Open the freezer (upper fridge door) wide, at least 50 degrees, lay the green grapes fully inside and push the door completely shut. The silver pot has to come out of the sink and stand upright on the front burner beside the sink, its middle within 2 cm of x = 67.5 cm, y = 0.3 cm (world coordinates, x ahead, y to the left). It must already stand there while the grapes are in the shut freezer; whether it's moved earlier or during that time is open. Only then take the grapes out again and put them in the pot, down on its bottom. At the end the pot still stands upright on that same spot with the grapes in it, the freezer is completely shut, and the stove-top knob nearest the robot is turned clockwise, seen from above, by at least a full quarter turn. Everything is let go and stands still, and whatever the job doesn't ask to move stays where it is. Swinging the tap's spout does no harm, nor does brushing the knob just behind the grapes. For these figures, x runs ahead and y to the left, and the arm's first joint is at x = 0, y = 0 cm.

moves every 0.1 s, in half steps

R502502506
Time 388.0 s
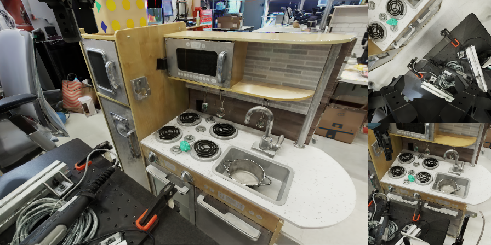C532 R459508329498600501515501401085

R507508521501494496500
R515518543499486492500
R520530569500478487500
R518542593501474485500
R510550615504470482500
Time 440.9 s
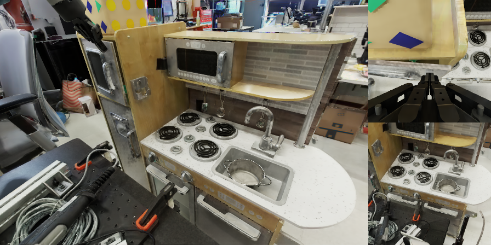C532 R428526416528588538579501439001

R506500506
R506500506
R504502505
R504500505
R506500504501500497499
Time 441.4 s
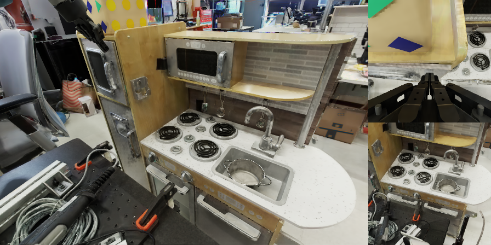C532 R429526417529588538579501439001

R506500504
R506500504
R503500503
R504500505
R506500504502500499499
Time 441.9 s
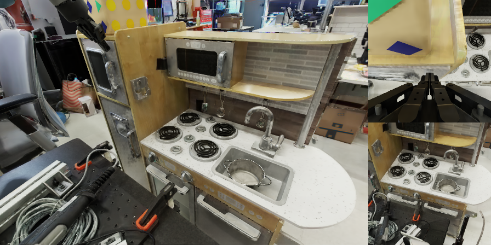C532 R430525418530587539579500439001

R506500504
R503500501
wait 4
R501502502
hold
R501500504
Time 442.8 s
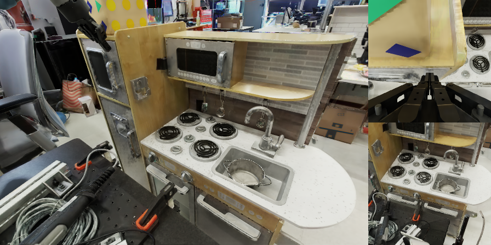C532 R430526418530587539579500439001

hold
R503498503
R503500503
R503500503
R501500504
R503498503
R504498505
R504498505
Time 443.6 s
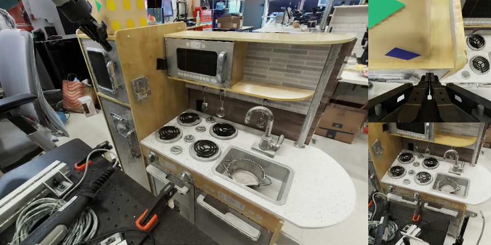C532 R431526419530587539579500439001

R500500500
R500500500
hold
hold
R485476469500500500515
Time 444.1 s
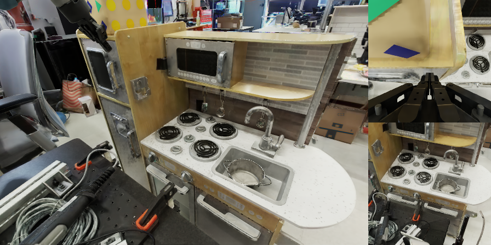C532 R431526418530587539579500439002

R469452441500500500515
R473456448500500500514
R488480477
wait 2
R501506497498498501500
R508514493494492500500
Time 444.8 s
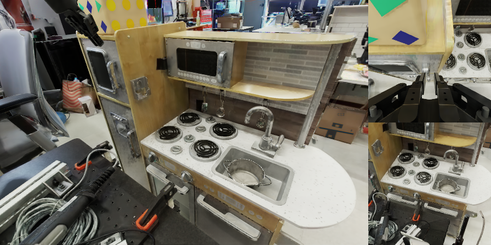C532 R427520411530587539580500440016

R518528485489486500500
R528542476483478500500
R534554469481470500500
R537560462477464502500
R538566457478460503500
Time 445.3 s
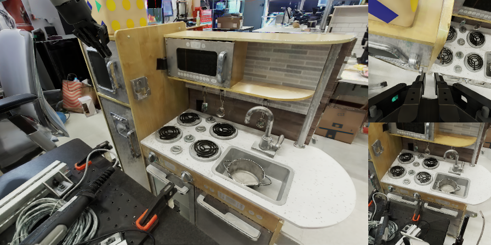C532 R433528406523591534589494455016

R539568453479458505500
R536568451482456508500
R534564450484458508500
R528560452488458508500
R525554455491462510500
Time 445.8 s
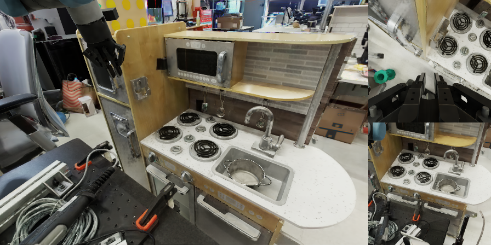C532 R441542395509596526599494488016

R520546459493466511500
R513538466494472508500
R510530473498478505500
R505520483499486503500
R504510492499494503500
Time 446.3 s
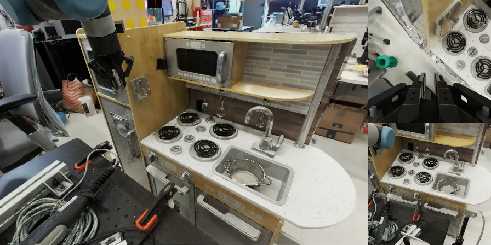C532 R445550388498597524600499509016

R499504496
hold
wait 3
R503506501500498500500
R513514506499492498500
R525526512496484495500
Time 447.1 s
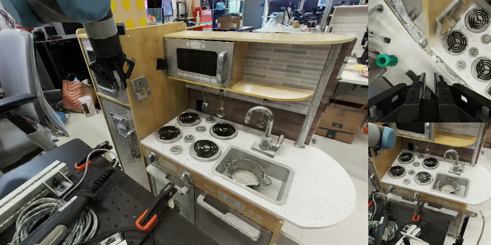C532 R446551389497597523599500513016

R540540518495476493500
R553552524495468491500
R562566527492460490500
R569578529490456489500
R573590528490452489500
